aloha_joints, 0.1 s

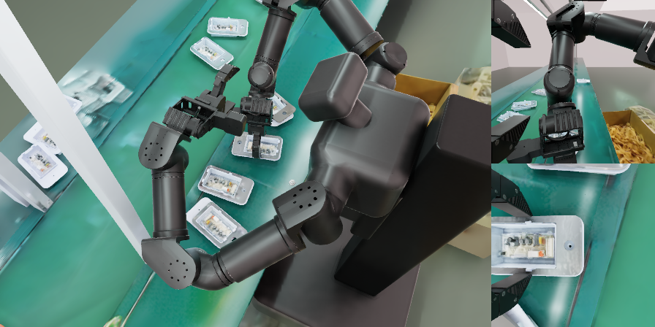R joints 66 -151 -38 -123 -165 11 -44, 286 -120 27, -7 -3 -100, 26 -97 1, 93. L joints -67 48 -54 -115 2 -29 -44, 347 -68 388, 0 -95 -30, 0 30 -95, 108. Camera -8 586 1219, 23 -45 -86, -90 -44 -1
[-1.173, 0.844, -0.947, -2.003, 0.031, -0.504, -0.766, 1.00, 1.145, -2.640, -0.663, -2.154, -2.876, 0.195, -0.768, 0.86]

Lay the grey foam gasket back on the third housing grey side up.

[-1.173, 0.844, -0.947, -2.003, 0.031, -0.504, -0.766, 1.00, 1.148, -2.644, -0.666, -2.128, -2.891, 0.228, -0.762, 0.82]
